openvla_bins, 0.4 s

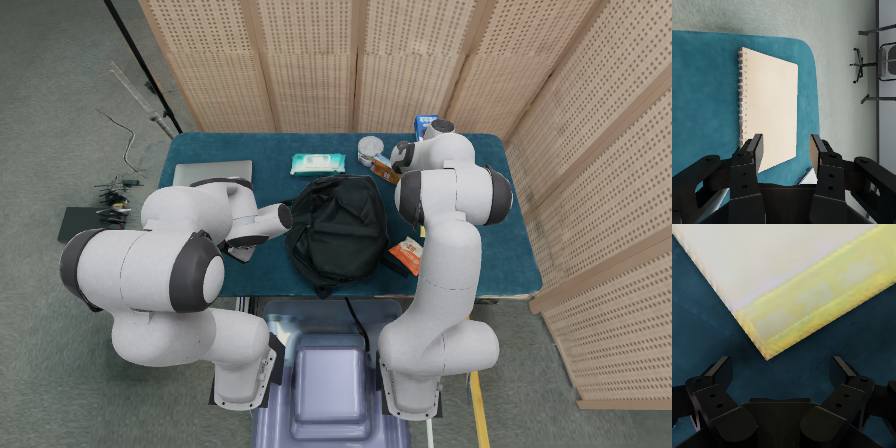R 321 -137 1319, 1 47 88, -64 68 -36, 85. L -393 63 1102, -79 25 55, -60 -51 -62, 42. Camera 1134, -1 -46 -89

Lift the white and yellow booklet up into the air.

127 131 138 128 128 128 255 128 128 128 128 128 128 125
